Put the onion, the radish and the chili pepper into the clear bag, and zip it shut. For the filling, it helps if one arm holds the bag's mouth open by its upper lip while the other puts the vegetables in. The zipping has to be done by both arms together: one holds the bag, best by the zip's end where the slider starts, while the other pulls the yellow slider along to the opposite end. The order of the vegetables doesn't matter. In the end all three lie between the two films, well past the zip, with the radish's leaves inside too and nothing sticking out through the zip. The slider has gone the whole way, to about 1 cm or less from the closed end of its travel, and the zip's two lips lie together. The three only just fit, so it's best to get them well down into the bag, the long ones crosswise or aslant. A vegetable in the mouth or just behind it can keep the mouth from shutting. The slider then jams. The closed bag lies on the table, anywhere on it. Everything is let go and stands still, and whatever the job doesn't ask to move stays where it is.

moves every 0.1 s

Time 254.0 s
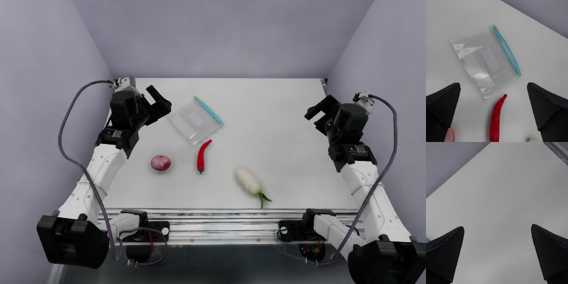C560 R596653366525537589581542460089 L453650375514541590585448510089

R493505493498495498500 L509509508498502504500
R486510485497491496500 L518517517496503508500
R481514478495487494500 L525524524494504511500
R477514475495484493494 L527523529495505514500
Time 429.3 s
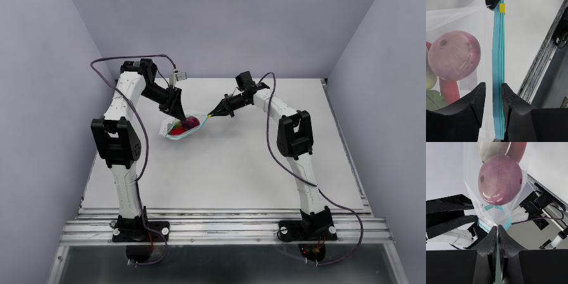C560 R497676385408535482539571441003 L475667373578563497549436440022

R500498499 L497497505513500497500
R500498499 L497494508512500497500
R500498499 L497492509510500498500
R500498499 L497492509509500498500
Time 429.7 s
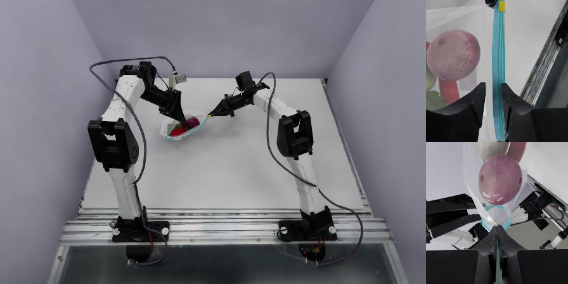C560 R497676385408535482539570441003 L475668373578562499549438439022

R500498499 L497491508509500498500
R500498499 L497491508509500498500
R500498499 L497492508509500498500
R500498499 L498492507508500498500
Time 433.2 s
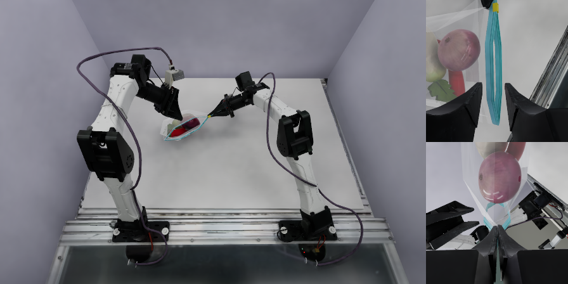C560 R497676385408535481539571441002 L473659371573568511551457426031

L519485501525499516500
L516492507525497516500
L515499513524495516500
L515502517525494516500
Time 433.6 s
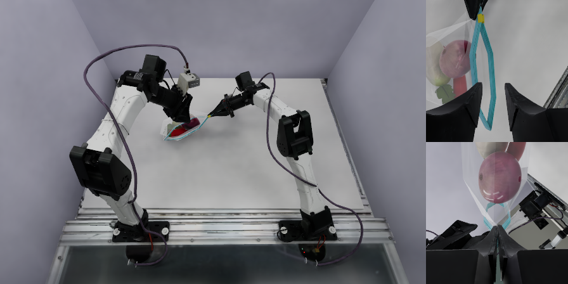C560 R497676385408535481539571441002 L481657367563575523552482417031

L516503520526494515500
L517503523527494515500
L517502525528494514500
L517501527529494514500
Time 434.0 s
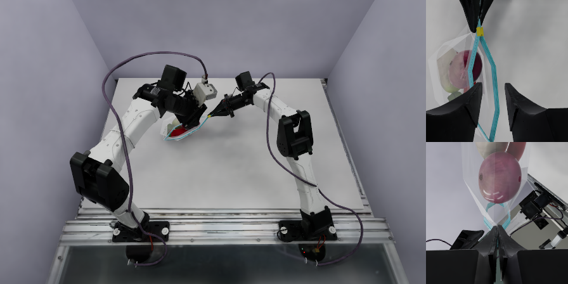C560 R497676385408535481539571441002 L488661368551578537551507414031

L517500526530494513500
L517498527531494513500
L518495527531494513500
L518493527532495513500
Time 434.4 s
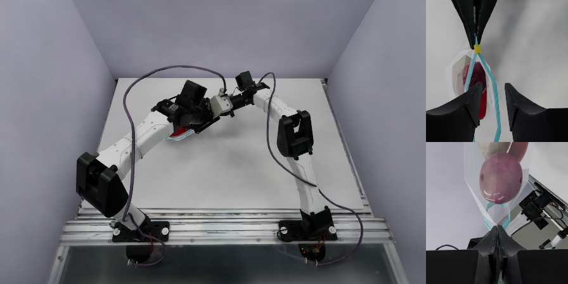C560 R497676385408535481539571441002 L495666369540575553547533418031

L517491527531495512500
L513492525528495510500
L510490524525494508500
L506490522520494505500
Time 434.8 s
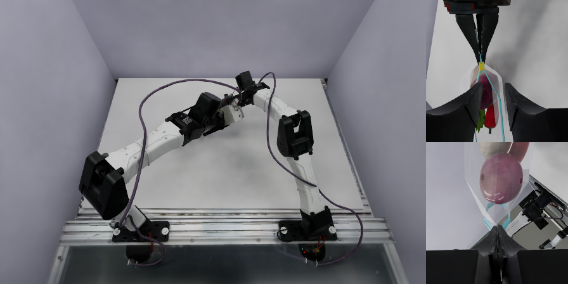C560 R497676385408535481539571441002 L500666372533567567541554426031

L505493520517495504500
L506497518514495504500
L507501516513496504500
L509502514513496505500
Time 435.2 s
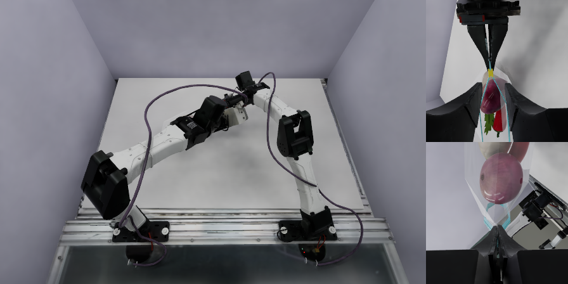C560 R497676385408535481539571441002 L502665374529561574538564433031

L508503513513496505500
L507501513512496504500
L504500512509496502500
L501499512507496500500
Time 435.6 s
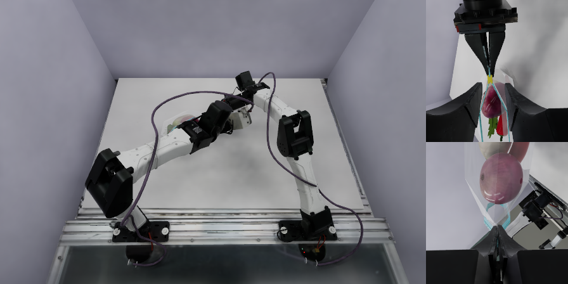C560 R497676385408535481539571441002 L504666375527557578535570437031

L500499510506496499500
L500500509505496499500
L500501508504496499500
L500501508504496499500
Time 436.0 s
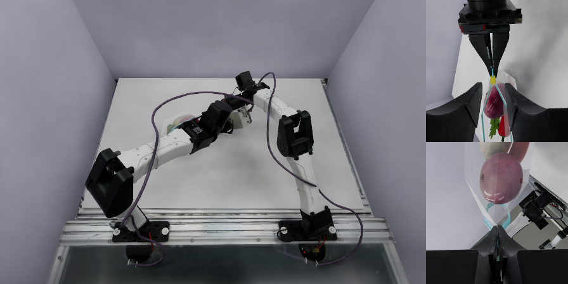C560 R497676385408535481539571441002 L504666376526555579535571439031

L500501507503497499500
L500501505502498499500
L500500503
hold
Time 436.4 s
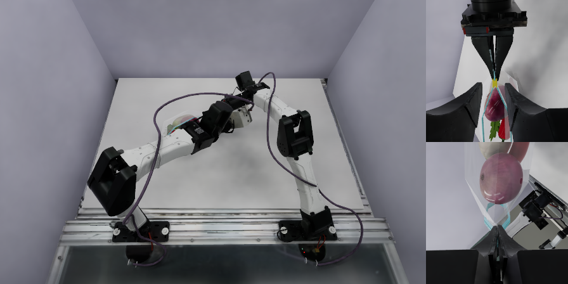C560 R497676385408535481539571441002 L504666377525553581537572442031

hold
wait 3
L497505502
L495508504
L494511506
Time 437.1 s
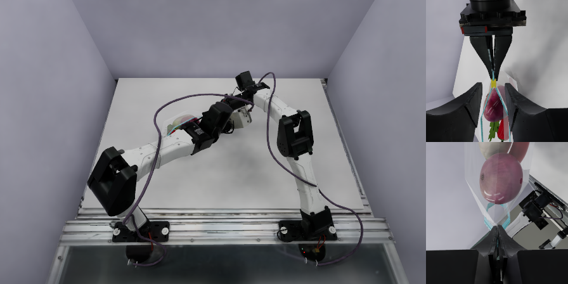C560 R497676385408535481539571441002 L503667377524553581537572442031

L494510508
L495506508
L496505508
L498504508
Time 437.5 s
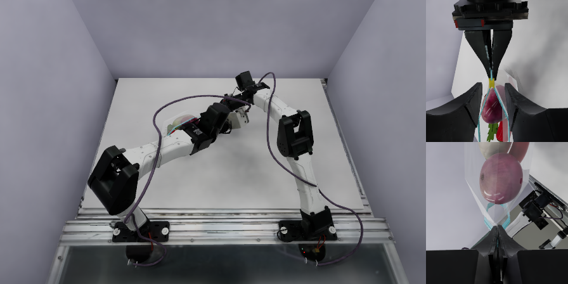C560 R497676385408535481539571441002 L501670379523553581537572442031

L499504508
L498506508
L498506508
L498506507
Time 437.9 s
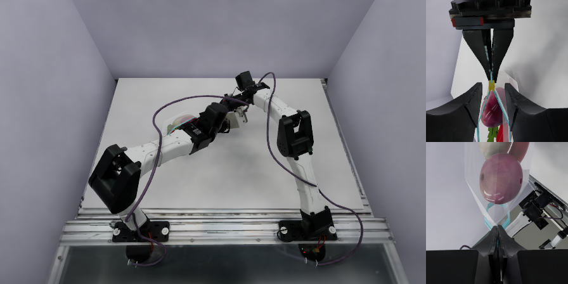C560 R497676385408535481539571441002 L500671381523553581537572442031

L498504506
L500502504
L501500503
L501500503
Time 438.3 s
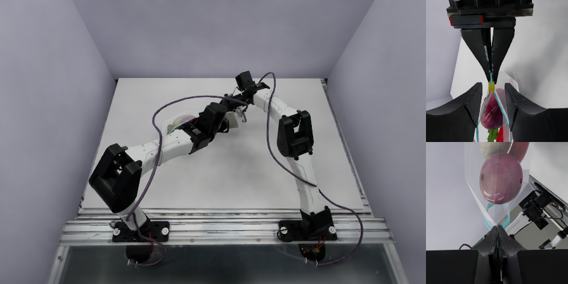C560 R497676385408535481539571441002 L500672381524553581537572442031

L501500502
L501500502
L500500502
hold
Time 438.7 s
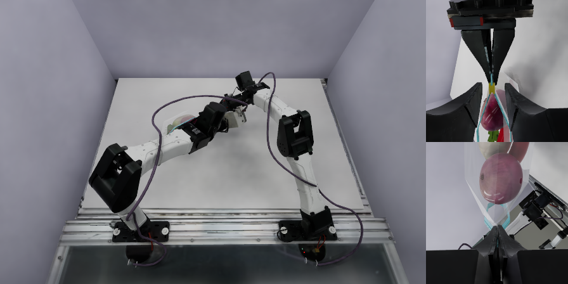C560 R497676385408535481539571441002 L500672382525553581537572441031

hold
hold
hold
hold
hold
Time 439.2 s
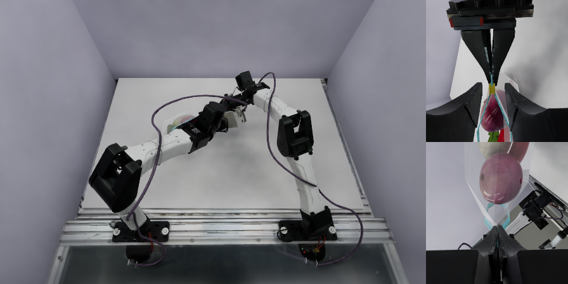C560 R497676385408535481539571441002 L500672382525553581537572441031

L500499500500500500488
L499498501500500500488
L499498501500500500473
L499498501500500500481
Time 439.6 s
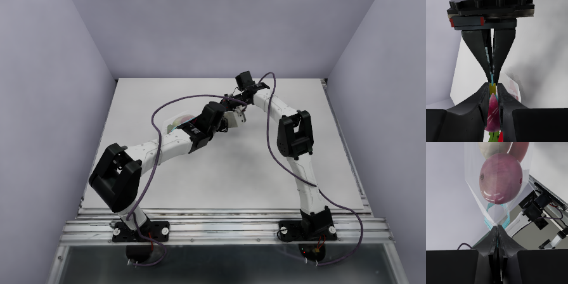C560 R497676385408535481539571441002 L500672382525553581537572441009

L500498500500500500490
L500499500500499500494
L500499500500499500494
L500499500500500500494
L497499498
L494499496
L491499494
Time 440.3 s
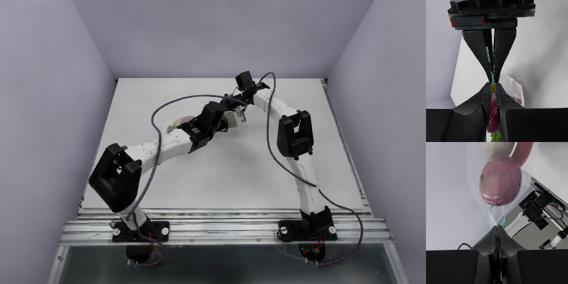C560 R497676385408535482539571441002 L500672382525553581537572441007

L488499492
L485499490
L484499489
L483499488
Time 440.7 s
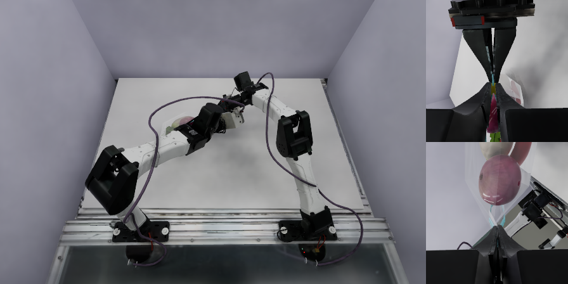C560 R495676383408535480540571441002 L498672381526552581538572442007

R502500502 L482499488
R503500503 L481499488
R505500504 L479499487
R506500506 L480500488499498503495
